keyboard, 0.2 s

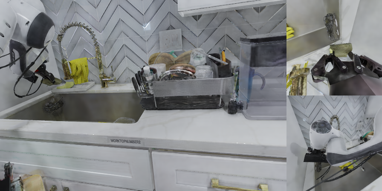R -613 203 1065, -3 76 65, -85 -37 38, 57. Camera 298, -3 32 95, 99 11 0

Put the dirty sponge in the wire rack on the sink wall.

> a5 s9 k2 e4 j7 x40
